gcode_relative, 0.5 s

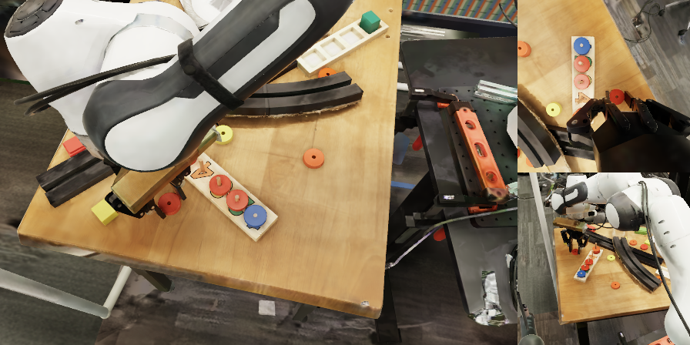R 670 163 38, -20 16 -97, 67 74 -2, 35. Camera 525 410 634, 1 -45 -89, -100 -1 0

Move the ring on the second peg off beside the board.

G91 G1 X-0.3 Y0.4 Z-10.0 A-0.2 B-0.1 C-0.2 S0.1
